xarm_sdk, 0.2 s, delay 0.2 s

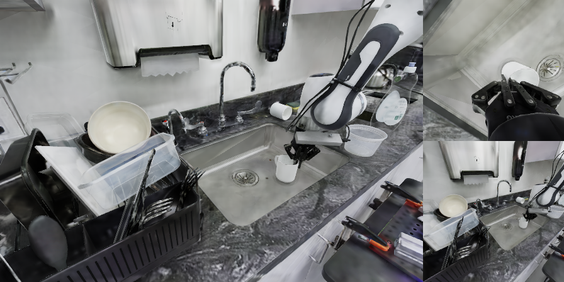R 447 49 69, 1 3 -100, 65 76 3, 6. Camera 103 664 538, 74 -46 -49, -55 -84 -3
arm.set_servo_cartesian([446.6, 49.4, 68.9, 178.0, -0.7, 139.3])
arm.set_gripper_position(59)

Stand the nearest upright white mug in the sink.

arm.set_servo_cartesian([447.8, 47.6, 65.9, 177.9, 0.4, 138.9])
arm.set_gripper_position(1)
